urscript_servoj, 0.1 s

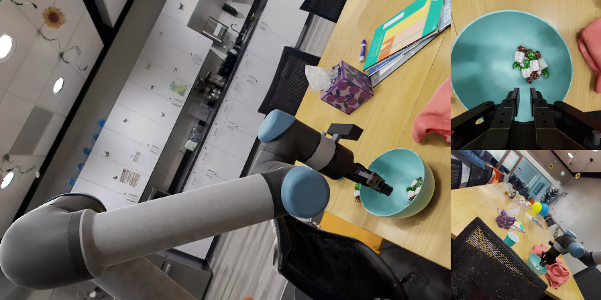R joints -213 -71 124 -140 -93 6, 451 -149 94, -7 -1 -100, -62 -78 5, 15. Camera 74 -546 568, 57 79 -21, 23 -40 -89
servoj([-3.7217, -1.2436, 2.1701, -2.4406, -1.6159, 0.0977])
rq_move(209)

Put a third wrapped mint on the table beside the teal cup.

servoj([-3.6950, -1.1894, 2.1182, -2.3718, -1.6630, 0.1653])
rq_move(211)
